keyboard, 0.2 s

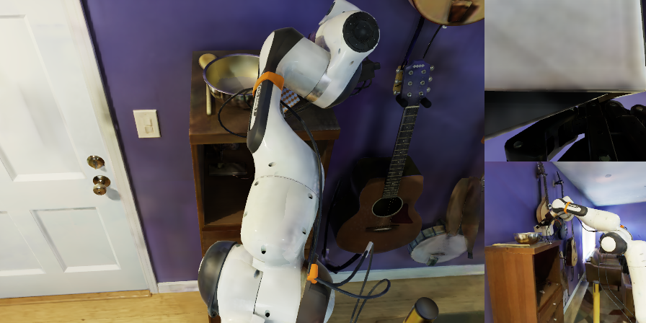R 169 494 933, -11 55 83, -93 23 -28, 3. Camera 1212, 1 69 73, 100 -1 0

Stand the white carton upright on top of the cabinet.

> a12 f9 w20 q1 j3 x3
